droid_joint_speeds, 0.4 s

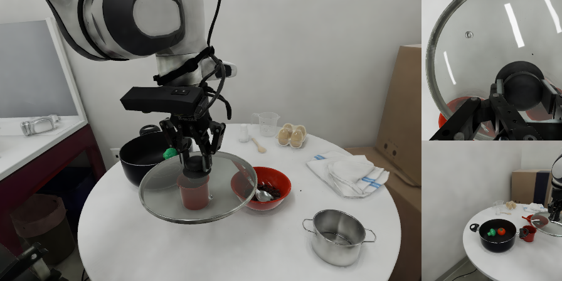R joints -11 9 -1 -141 -3 150 -15, 466 -104 203, -2 -1 -100, -8 100 -1, 45. Camera 141 -357 456, 75 49 -44, 51 -86 -8

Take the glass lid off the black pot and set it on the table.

[-0.13, -0.03, -0.12, -0.09, -0.01, 0.06, -0.25, 0.95]
